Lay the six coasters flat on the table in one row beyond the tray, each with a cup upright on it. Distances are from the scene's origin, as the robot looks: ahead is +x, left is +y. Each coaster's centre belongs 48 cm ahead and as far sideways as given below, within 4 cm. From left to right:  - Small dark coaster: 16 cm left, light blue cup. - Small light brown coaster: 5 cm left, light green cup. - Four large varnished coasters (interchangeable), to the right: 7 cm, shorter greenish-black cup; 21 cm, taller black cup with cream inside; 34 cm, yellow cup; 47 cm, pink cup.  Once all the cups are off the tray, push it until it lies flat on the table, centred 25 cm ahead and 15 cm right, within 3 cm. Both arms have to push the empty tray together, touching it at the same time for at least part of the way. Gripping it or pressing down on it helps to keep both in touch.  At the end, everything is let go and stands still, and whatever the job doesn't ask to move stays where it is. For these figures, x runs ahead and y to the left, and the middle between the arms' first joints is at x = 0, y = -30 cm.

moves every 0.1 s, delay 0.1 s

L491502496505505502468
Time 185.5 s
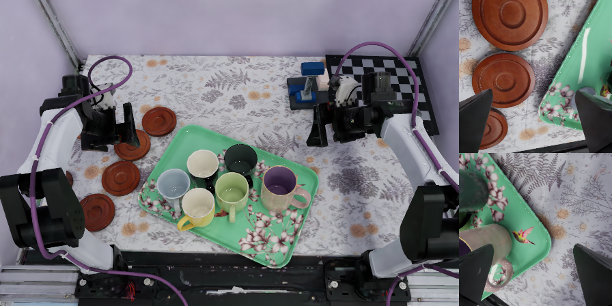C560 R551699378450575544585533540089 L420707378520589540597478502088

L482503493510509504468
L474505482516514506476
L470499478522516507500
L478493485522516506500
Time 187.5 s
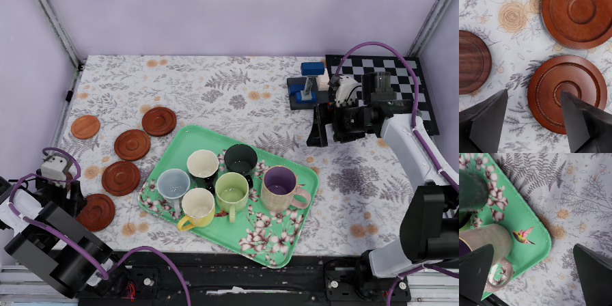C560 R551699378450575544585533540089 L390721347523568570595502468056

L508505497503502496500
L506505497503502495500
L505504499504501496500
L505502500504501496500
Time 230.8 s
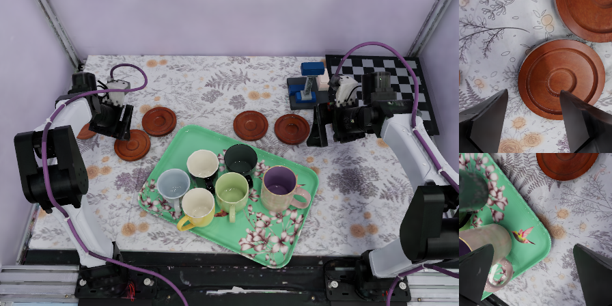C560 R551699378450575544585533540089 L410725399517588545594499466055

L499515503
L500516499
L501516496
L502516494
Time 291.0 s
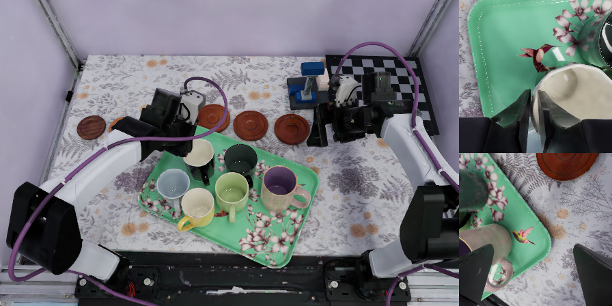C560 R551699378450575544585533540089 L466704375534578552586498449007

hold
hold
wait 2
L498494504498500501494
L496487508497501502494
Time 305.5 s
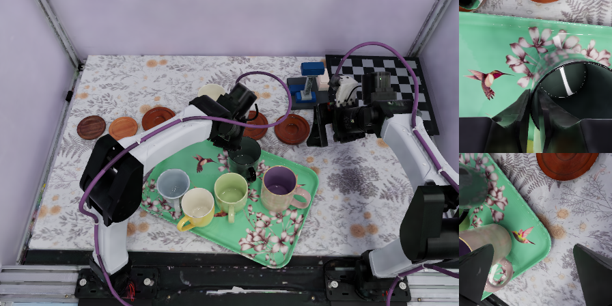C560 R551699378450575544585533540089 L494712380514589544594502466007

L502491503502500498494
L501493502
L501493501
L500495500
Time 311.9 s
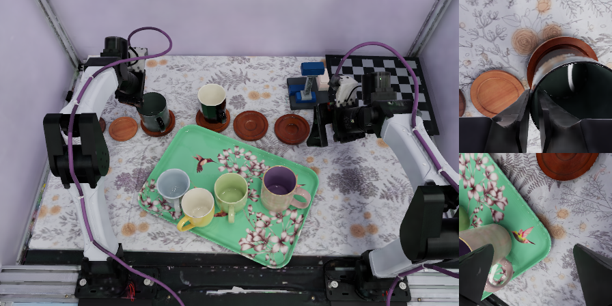C560 R551699378450575544585533540089 L425716420508588547599500483007

L502498499
L502498499
hold
hold
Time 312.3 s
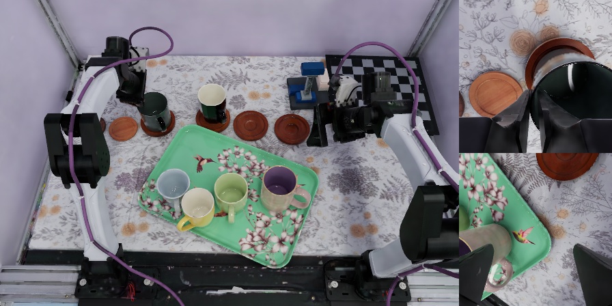C560 R551699378450575544585533540089 L426716420509587548598500483007

L500498499
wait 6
L499498499500500500530
L499498499500500500530
L499499499500500500526
L498499499
L498499499
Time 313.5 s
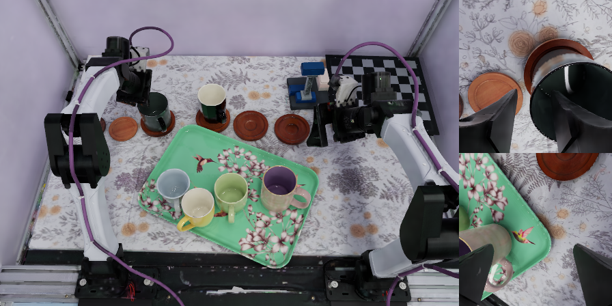C560 R551699378450575544585533540089 L426716421509587548598499483035

L498499499
L498499499
L498490494
L499481489
L501464487501495501500
L503453486503491501500
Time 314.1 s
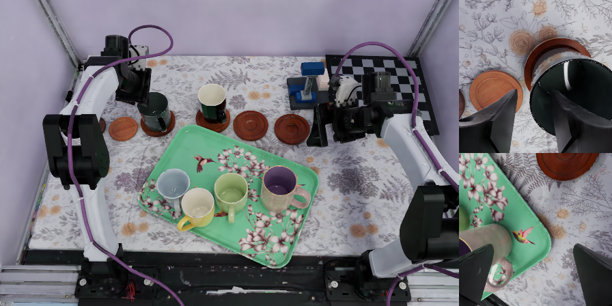C560 R551699378450575544585533540089 L426712420509587549599500483035

L509460478501487502500
L514468471500486504500
L517479465499485505500
L516494458496484505500
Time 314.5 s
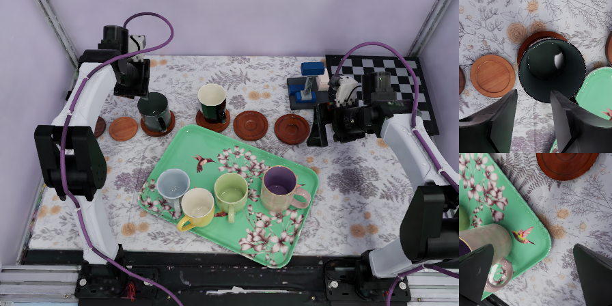C560 R551699378450575544585533540089 L431699414506584554600500491035

L513503455494483505500
L511507456493482506500
L504507469494486505500
L506505470495486506500
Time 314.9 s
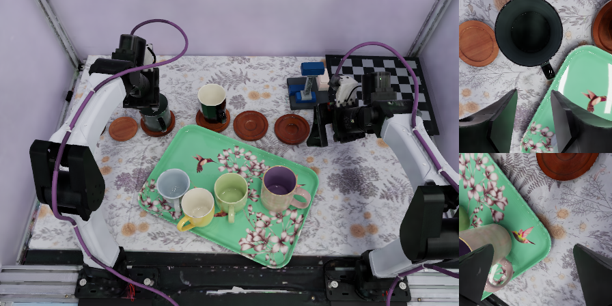C560 R551699378450575544585533540089 L439696400498586551600501502035

L507506468496486506500
L510507460495485507500
L515505456496485507500
L514503457497485508500
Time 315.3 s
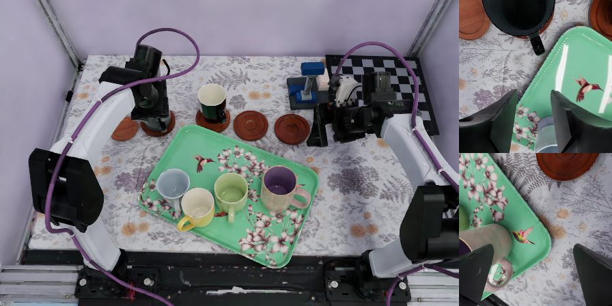C560 R551699378450575544585533540089 L444696392493587549599503510035

L511505458497484508500
L510507457496484509500
L510508457496483509500
L509508458496484509500
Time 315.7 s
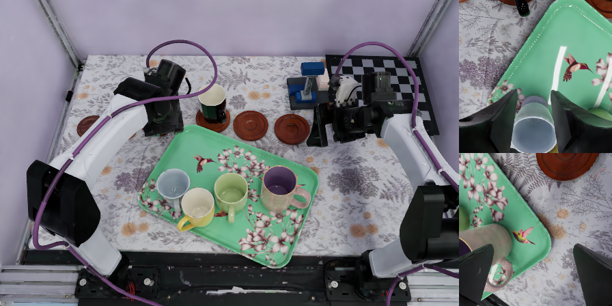C560 R551699378450575544585533540089 L454695378486587547598505520035

L509508458497485509500
L507508461497486509500
L505508465498487509500
L502509471498489509500
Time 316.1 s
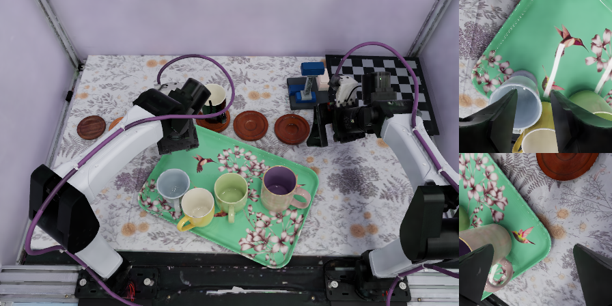C560 R551699378450575544585533540089 L461696367482588544596506527035

L498510477499492509500
L495510481499494509500
L493509485500495509500
L492507490500496509500
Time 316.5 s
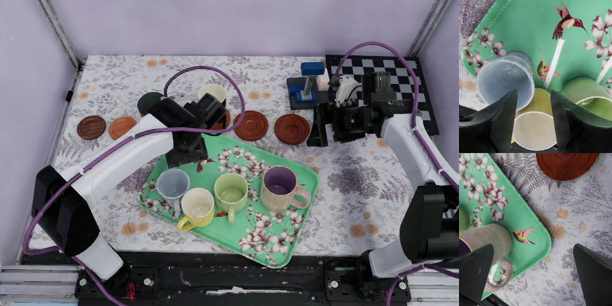C560 R551699378450575544585533540089 L466697360479588542595507531035

L490508494500496509500
L488510496500497509500
L486513497500498509500
L487514497500499509500
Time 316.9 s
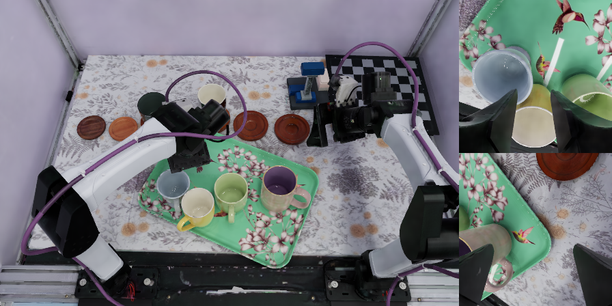C560 R551699378450575544585533540089 L466699358478588541594508533035

L490511500501499508500
L492507502501499507500
L492505503502499507500
L491505503501499508500
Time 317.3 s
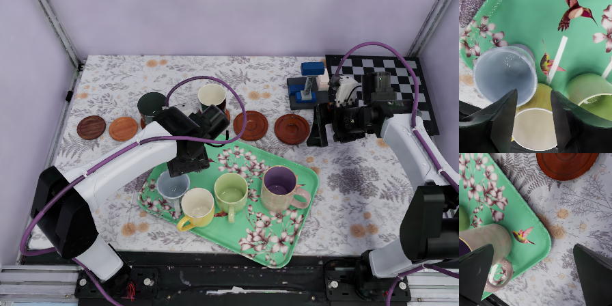C560 R551699378450575544585533540089 L466701357477589540594509533035

L491505503501499508500
L491504503501499508500
L491504503501499508500
L491504502501499507500
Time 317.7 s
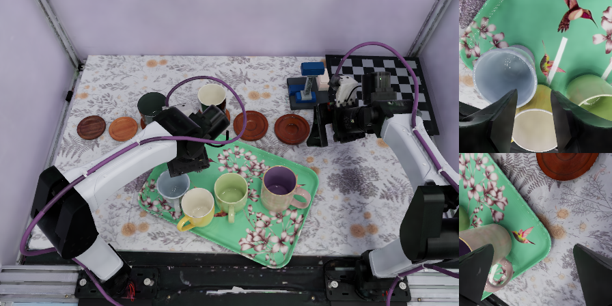C560 R551699378450575544585533540089 L465701357477588541594509533035

L493505501500499506500
L494505500499500505500
L496505499498500504500
L498504498
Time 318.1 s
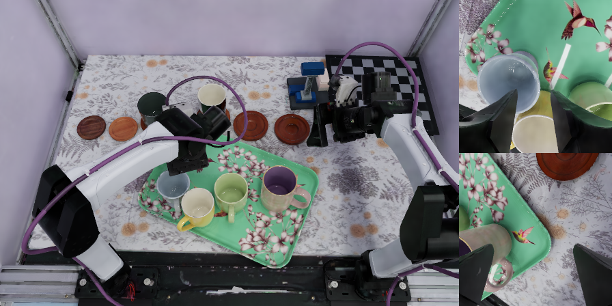C560 R551699378450575544585533540089 L464702358473586543593513534035

L499502498
hold
hold
hold
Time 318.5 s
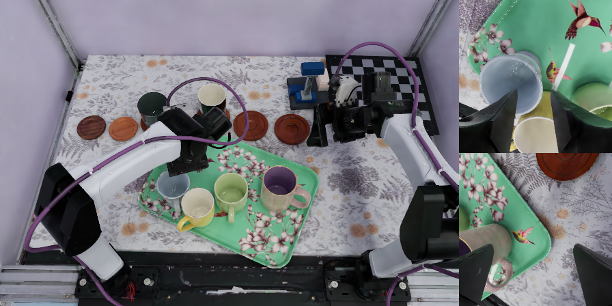C560 R551699378450575544585533540089 L464702358471586542593515534035

L504509499501500498500
L508517499502500497500
L509516500502500497500
L510514504503499496500
L509512506503499496500
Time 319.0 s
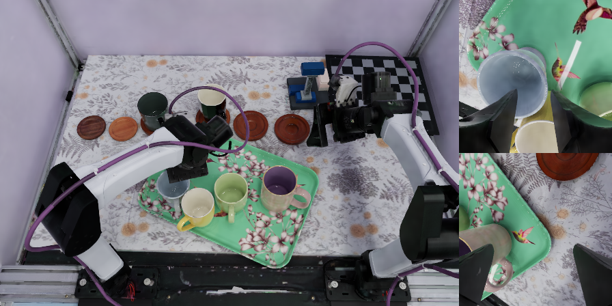C560 R551699378450575544585533540089 L463707355470586540593517533035

L506516504502499497500
L505516503
L506511504502500497500
L507509505502500497500
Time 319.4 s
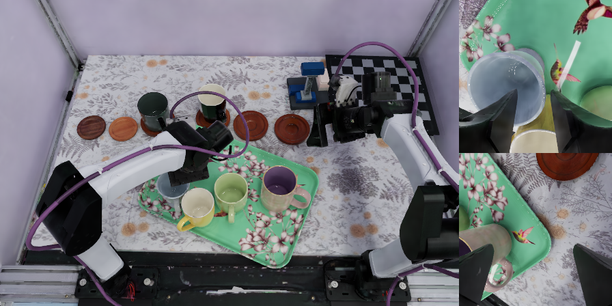C560 R551699378450575544585533540089 L463712355469586540593517533035

L506508505502500497500
L505509504
L505510503
L505508504
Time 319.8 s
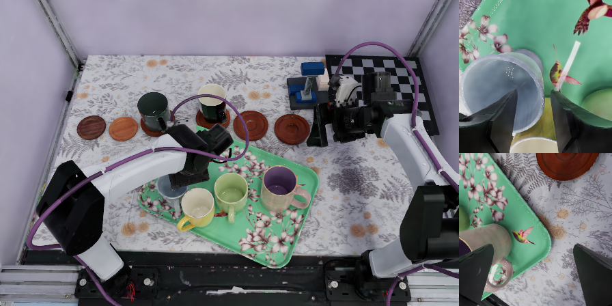C560 R551699378450575544585533540089 L463715355470586540593517533035

L506505504
L506502505
L506501504
L505501504
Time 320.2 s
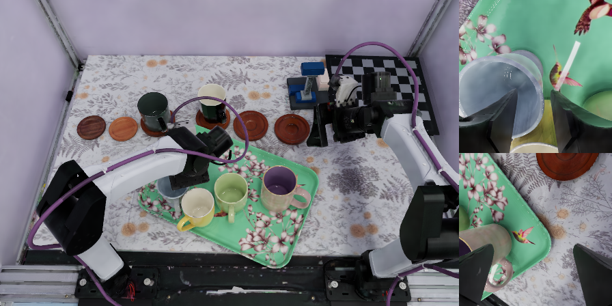C560 R551699378450575544585533540089 L463716355470586541593517533035

L505501504
L504501503
L503501502
hold
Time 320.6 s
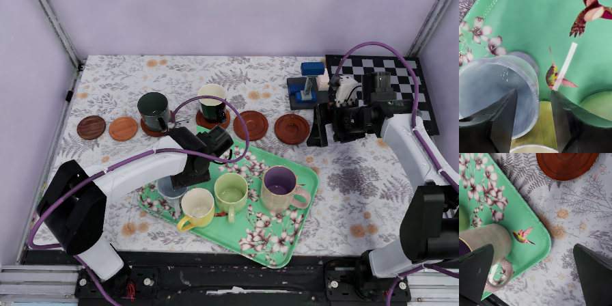C560 R551699378450575544585533540089 L464716356471586542593515534035

hold
hold
hold
L500500499499500500464
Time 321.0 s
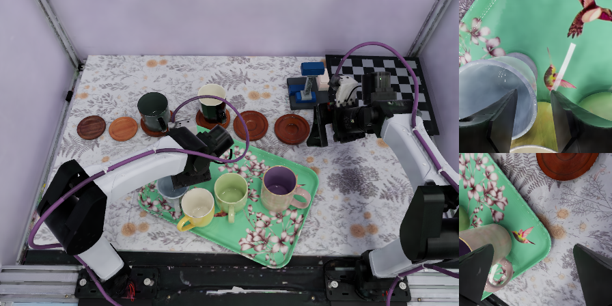C560 R551699378450575544585533540089 L464716356471586542593514534035

L500500499499500500464
L500500499499500500477
L499499499499500500494
L499499499499500501494
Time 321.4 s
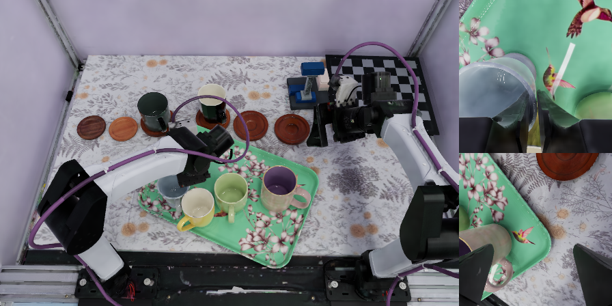C560 R551699378450575544585533540089 L465716356472586542593514534006

L500499499499500500494
L501492505
L501484511
L502478515
L501473519
L499474517
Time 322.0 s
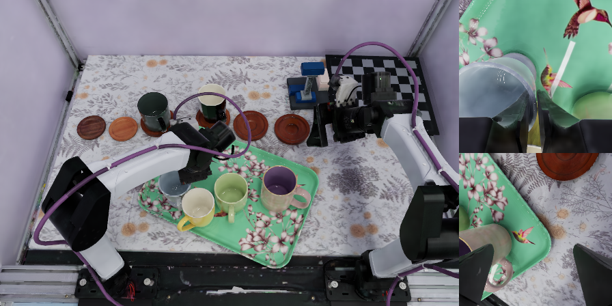C560 R551699378450575544585533540089 L466714358472587540593515534006

L499479513
L499485507
L499488505
L499489505
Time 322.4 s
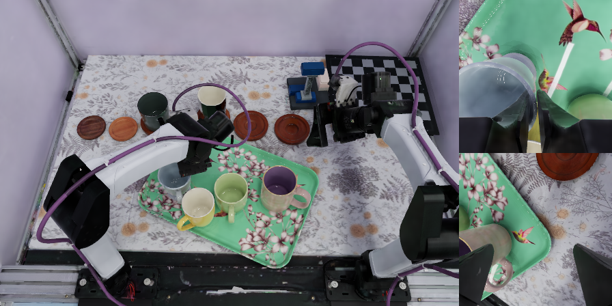C560 R551699378450575544585533540089 L466711361472587540593514534006

L499489506
L499489506503501500494
L499490506503501500494
L499493504
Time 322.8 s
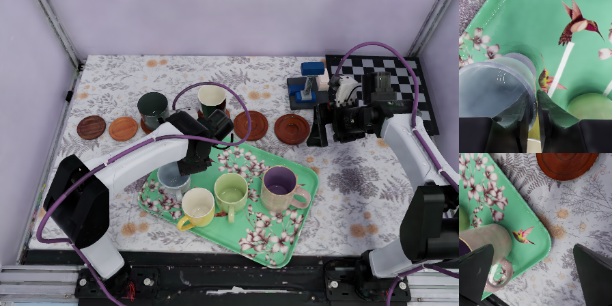C560 R551699378450575544585533540089 L466710361472587540593514533006

L498494503
L498495502
L498496502
L499496502
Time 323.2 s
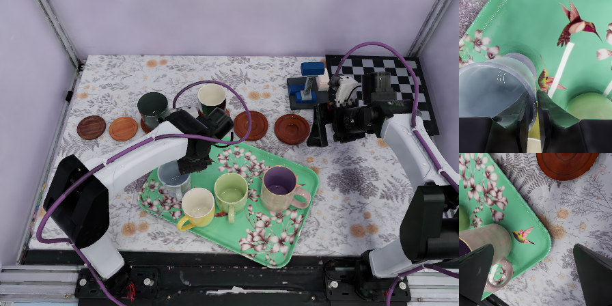C560 R551699378450575544585533540089 L466709361472587541593514533006

L499496502
L499497501
L499497501
L499497501
L500498500
hold
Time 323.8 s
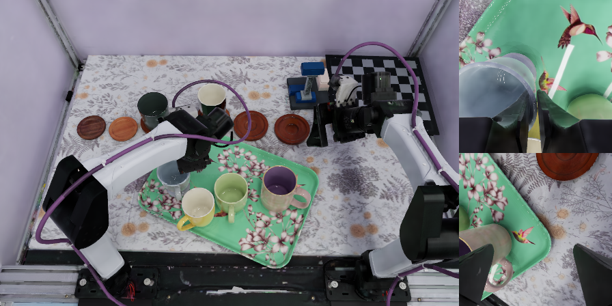C560 R551699378450575544585533540089 L465709362472586542593514533006

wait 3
L495492504499503500494
L489483509498506501494
L479479518499507500494
L472479525499508499494
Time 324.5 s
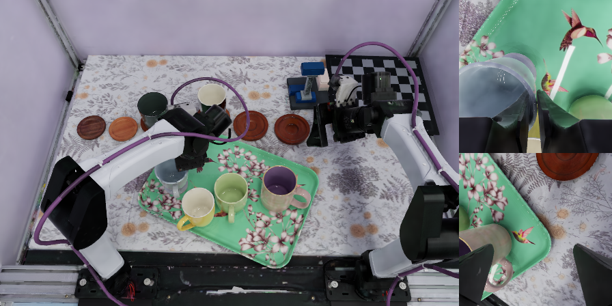C560 R551699378450575544585533540089 L463706364472586543594515532006

L469485527499509499494
L470491527498509498494
L474495530499510497494
L476496532500510496494
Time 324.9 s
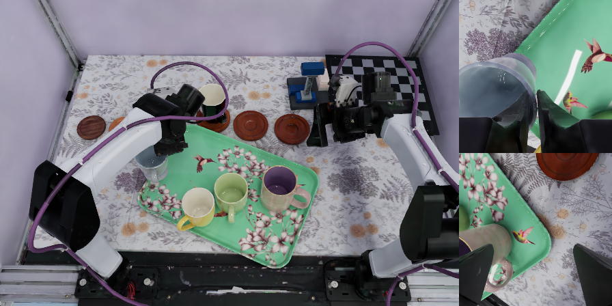C560 R551699378450575544585533540089 L450701371470586542594518530006

L485496527501509495494
L485496528501509495494
L484496530502509494494
L478497534502509494494
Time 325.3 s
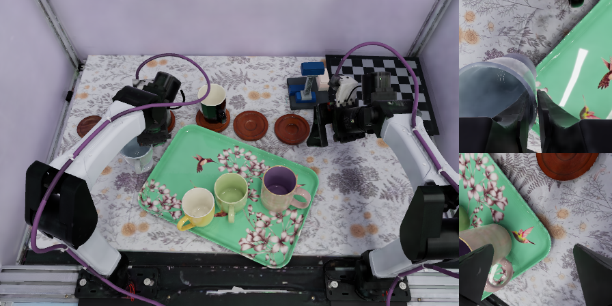C560 R551699378450575544585533540089 L440700377471586542595519527006

L483499531502508495494
L484501532501508496494
L485504534501509496494
L479506538500509495494
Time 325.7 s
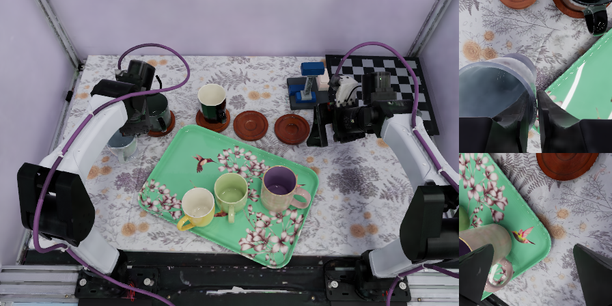C560 R551699378450575544585533540089 L430698383473586543595518525006

L482507533501507495494
L480506534501507496494
L482505536502508495494
L478505541503508495494
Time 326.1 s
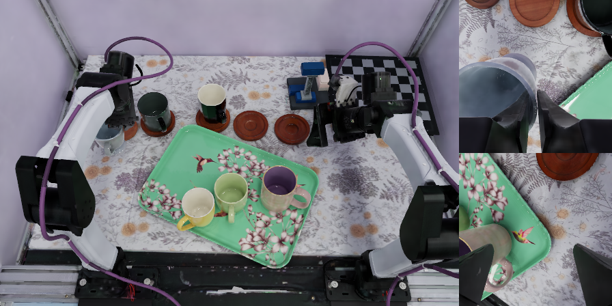C560 R551699378450575544585533540089 L420698389473587542595518524006

L481506536503507495494
L479507536503507496494
L480507538503508496494
L476508543504508495494
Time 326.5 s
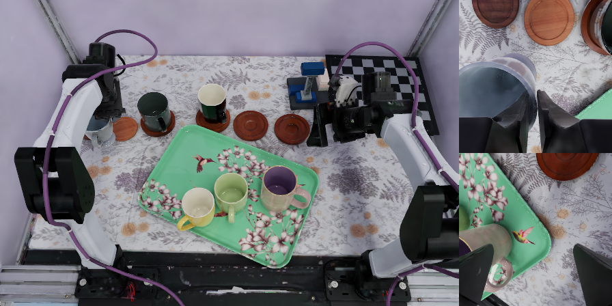C560 R551699378450575544585533540089 L411698395475587542596517522006

L480509537503507496494
L479513537504506496494
L480514538504507496494
L478516542505507496494
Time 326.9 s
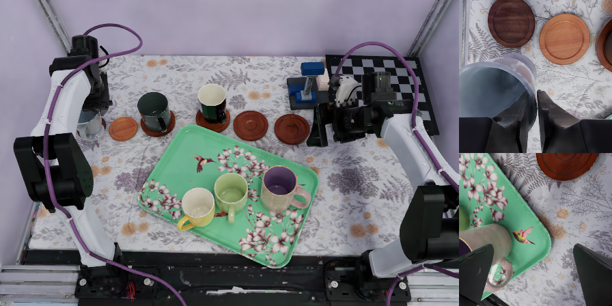C560 R551699378450575544585533540089 L402700402475588541596517521006

L481514538505506496494
L486518533505506496494
L493519530506506496494
L496520530506506496494
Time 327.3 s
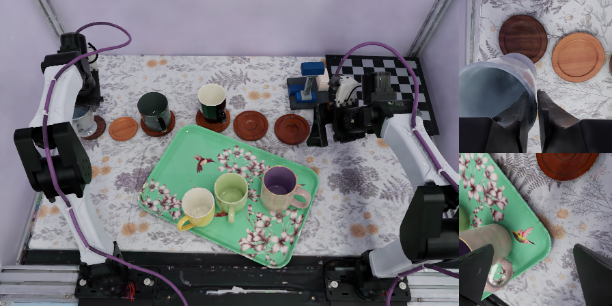C560 R551699378450575544585533540089 L394704407476588540596517520006

L496520530507505496494
L497517527506504496494
L498515525507504496494
L500513522506504496494
